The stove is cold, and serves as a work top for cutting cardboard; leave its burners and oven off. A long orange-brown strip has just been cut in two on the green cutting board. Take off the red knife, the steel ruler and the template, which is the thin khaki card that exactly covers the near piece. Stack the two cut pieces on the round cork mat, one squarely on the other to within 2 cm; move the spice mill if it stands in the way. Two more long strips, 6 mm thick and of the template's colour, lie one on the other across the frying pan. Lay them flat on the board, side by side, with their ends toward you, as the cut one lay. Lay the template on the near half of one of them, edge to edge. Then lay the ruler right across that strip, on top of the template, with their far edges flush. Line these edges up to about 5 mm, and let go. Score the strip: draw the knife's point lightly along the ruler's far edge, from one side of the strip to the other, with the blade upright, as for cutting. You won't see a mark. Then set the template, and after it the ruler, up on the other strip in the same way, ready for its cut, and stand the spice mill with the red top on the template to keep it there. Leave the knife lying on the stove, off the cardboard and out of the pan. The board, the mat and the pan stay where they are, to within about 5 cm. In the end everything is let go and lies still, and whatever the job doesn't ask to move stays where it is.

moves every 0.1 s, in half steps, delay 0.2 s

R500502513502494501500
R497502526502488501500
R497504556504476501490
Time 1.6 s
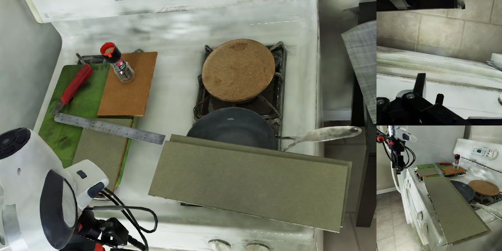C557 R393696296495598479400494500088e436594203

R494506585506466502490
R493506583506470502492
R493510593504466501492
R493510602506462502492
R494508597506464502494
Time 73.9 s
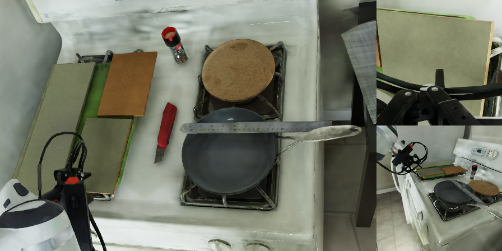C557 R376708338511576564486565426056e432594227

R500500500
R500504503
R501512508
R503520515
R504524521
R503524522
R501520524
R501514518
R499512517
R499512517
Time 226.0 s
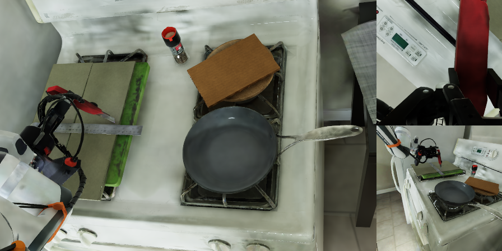C557 R370685386531524592426567508032e413604251

R504510495
R504510495
R504508495
R504506495
R504502495
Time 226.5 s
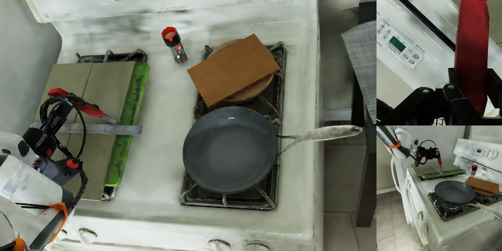C557 R370687386531524592426567507032e412605251

R504502495
R504502495
R504502495
R504502495
R504504495
R504504495
R504504495
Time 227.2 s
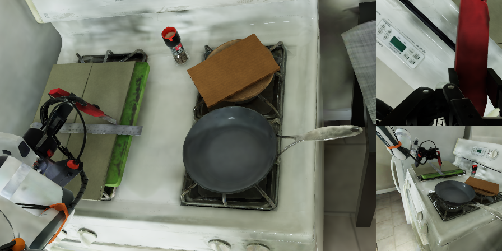C557 R370687386531523592426567509032e412605251

R502504497
R502504497
R501502496
R501502496
R502502497
R501502498
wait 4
R502504497
R502504497
R501504498
R501504498
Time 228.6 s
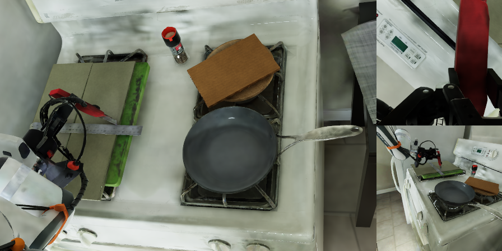C557 R370687386532523592426567509032e412605251

R497504498
R493504499
R487504500
R482504501
R475504503
R469504504
R464504507
R463502511
R459502516
R455502518
R453502521
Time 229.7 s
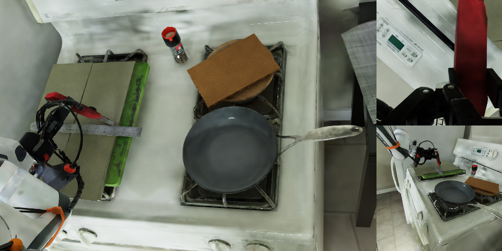C557 R367688385531523592426566508033e411605252

R453502521
R453500521
R453500521
R453498521
R453498521
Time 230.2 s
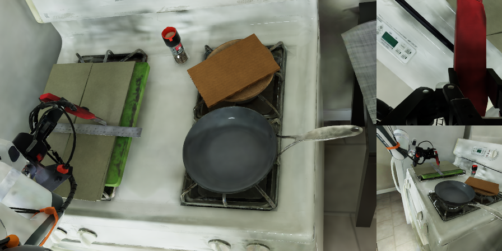C557 R362688386531524592425565508033e409607253

R454496522
R454496522
R454494522
R454494522
R454494520
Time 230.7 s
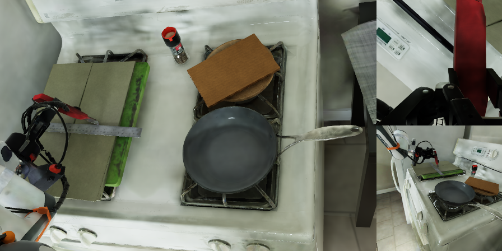C557 R357689387531524592425565508033e407609255

R454494520
R454492520
R455492521
R455492521
R455492521502502494490
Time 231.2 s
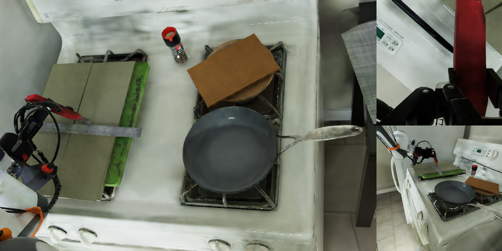C557 R352689388530524592424565508033e404611256

R455492521502502494490
R454492520502502494490
R455490521
R457490519
R460490519
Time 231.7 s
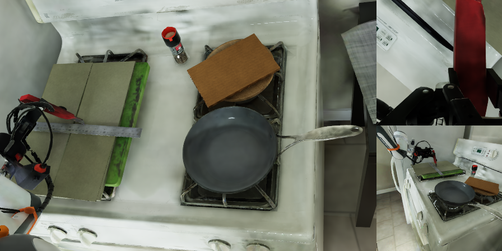C557 R347690389530523592425565508033e402613258

R462490519
R465488518
R468488518
R469484516
R470482515
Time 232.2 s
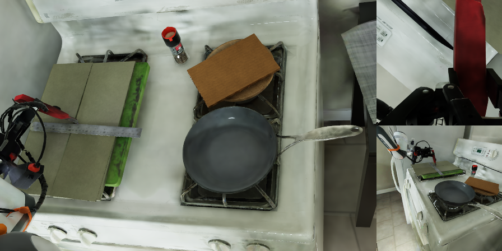C557 R343690390530523592424565508033e400615259

R470476515
R472470516499502494490
R476462517501502493490
R481454518501502493490
R482456516501502493490
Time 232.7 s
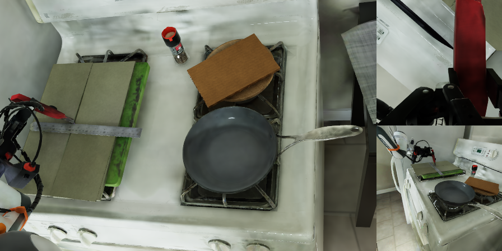C557 R341689390530524592424565508033e399616260

R485458516501502493490
R487464513501502493490
R489470511502500494490
R490474510502500494490
R490474510501500493490
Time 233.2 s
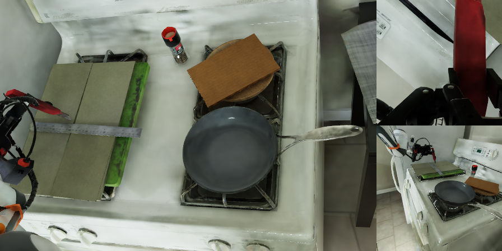C557 R340686391531524592424565508033e399616259

R490474510501500493490
R490474510501500493490
R491478508
R493486505
R496494502
hold
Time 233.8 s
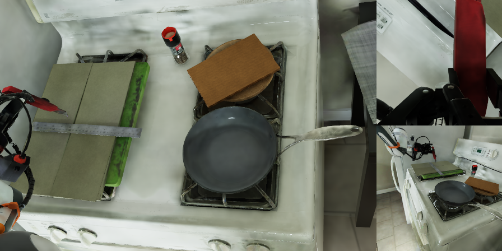C557 R339682392531523592426567508033e399616259

R499504502
R500504503
R502504504
hold
hold
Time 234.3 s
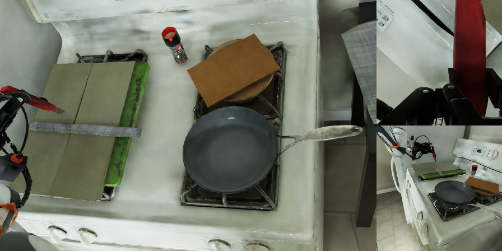C557 R339683392532523592427567508033e399617259

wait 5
R501502498
R504504498
R511512496
R518518494
R520524490
R521526489
R516524490
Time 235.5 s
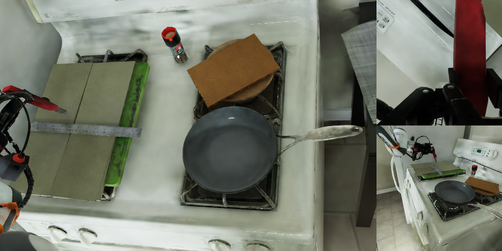C557 R340684392532523592427568509033e398617260

R509520492
R502514494
R498512496
R494508498
R491506498
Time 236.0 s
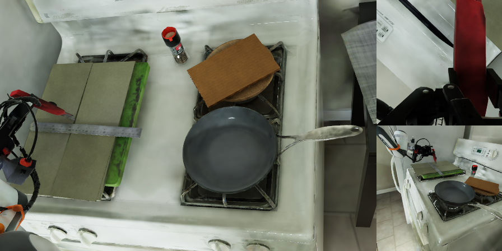C557 R342688391533524591427568509033e398617260

R487502500
R486500502
R485500503
R483500505
R482498506
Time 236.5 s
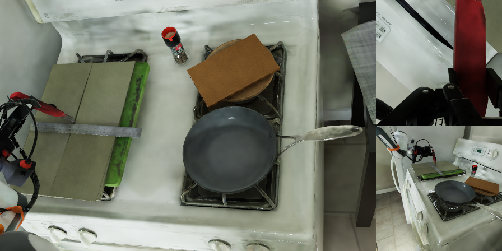C557 R341689391532524591427568508033e398617260

R482496506
R483492505
R485490506
R488484506
R491482505
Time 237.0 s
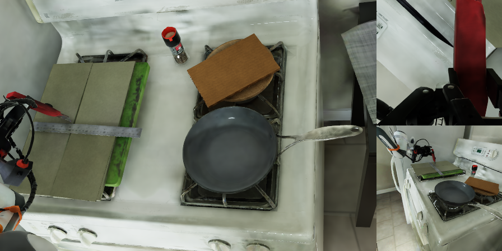C557 R338688392532524592426567508033e397618260

R493478505
R496474505
R498476503
R499480502
R503486500
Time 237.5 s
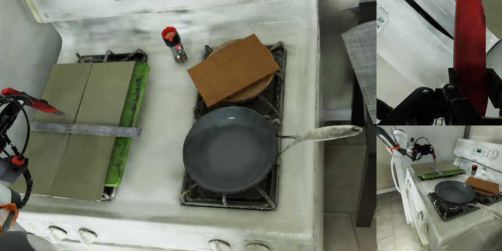C557 R337684393531523592426566509033e397618260

R504490498
R505494497
R505494497
R505494497
R504494495
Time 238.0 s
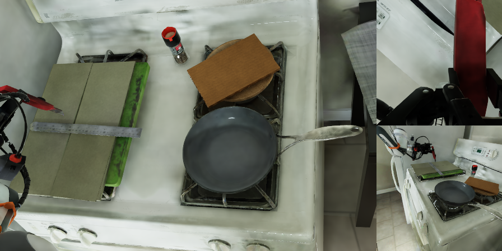C557 R337683393531522592426567509033e397618260

R502496497
R502498497
R502500497
R502502497
R502502497
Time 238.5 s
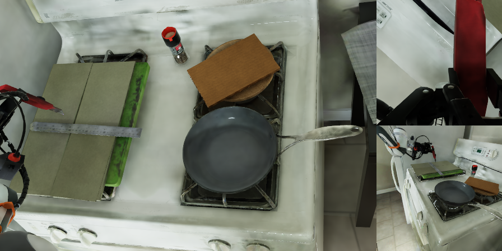C557 R337682393531523592426567509033e397618260

R502502497
R502502497
hold
hold
hold
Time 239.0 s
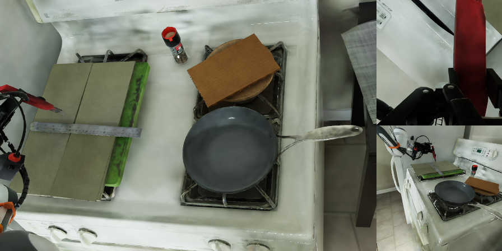C557 R337683393532523592426567508033e398618260

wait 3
R506492499500502503490
R511486499
R537480496494508508490
R559476493487514513490
R580482489479520517490
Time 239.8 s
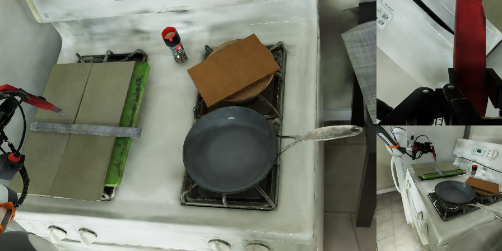C557 R339681393533524592426566509033e399616259

R591488488474524520490
R574494490476520517490
R573500489477518520490
R576504488475520521490
R564506490478516518490
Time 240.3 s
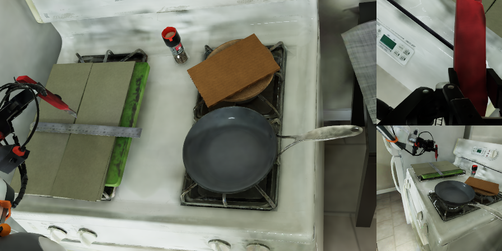C557 R357678391544541580420558514033e406611257

R569504493477518520490
R573504491475518521490
R562504493480516520490
R568500495480518520490
R573500494477520523490
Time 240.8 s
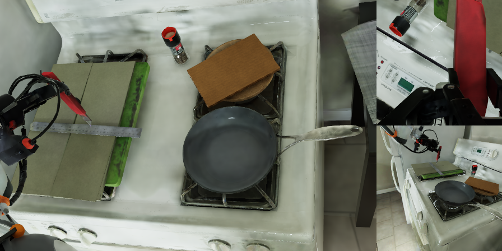C557 R370679389548557567416551517033e411608256

R562502496480518520490
R571498495480520520490
R576500494477522520490
R563500494479518517490
R564502500475516521490
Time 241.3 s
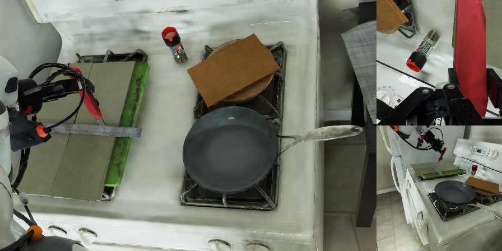C557 R386680387548573549412542523033e417605256

R564508500470516525490
R562518503465512528490
R558526505462508531490
R549532508461504533490
R545538510460502535490
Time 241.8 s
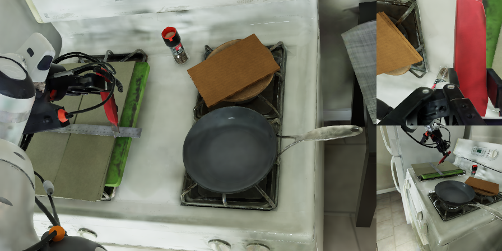C557 R398683384539587530409533523033e422605257

R542542515460502535490
R539544518460502535490
R539546521460502535490
R540546524460500535490
R539546525460500535490
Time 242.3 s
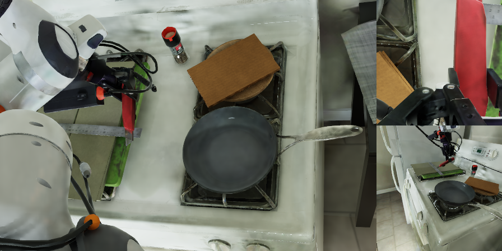C557 R408690380519598504403518518033e428608263

R540548527462502536490
R530560529469502529490
R524570531477502523490
R511584531487502513490
R501592528492502507490
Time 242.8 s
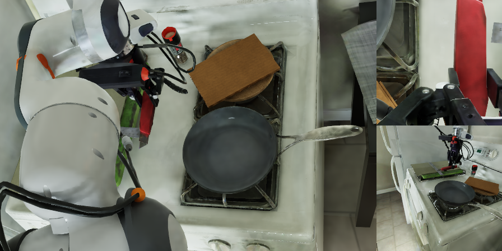C557 R417701380498598479401501515033e433617275

R496568525
R495564529
R498558532504504501490
R501558531507504501490
R503558528506504499490
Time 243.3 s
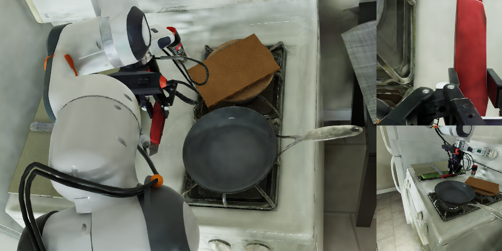C557 R416712380496597474401500515033e434623280

R503554525506504499490
R504546524506504499490
R504538524506504499490
R505534522506504499490
R505532522506504499490
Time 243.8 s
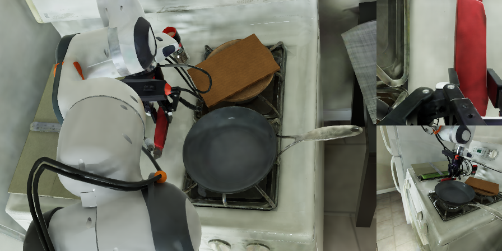C557 R416719380496597474401500515033e434625282

R505532522506504499490
R505530522506502499490
R505528522506502499490
R505524522506504499490
R505520522506504499490
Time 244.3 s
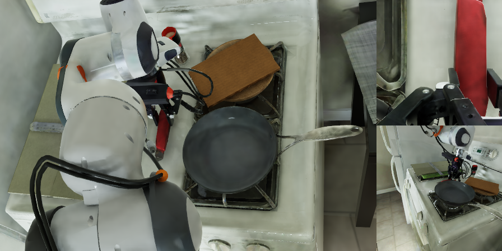C557 R416722380496597474401499515033e434625282

R507518523506504499490
R507516523506504499490
R507516523506504499490
R505516522506504499490
R506514518
R506510512
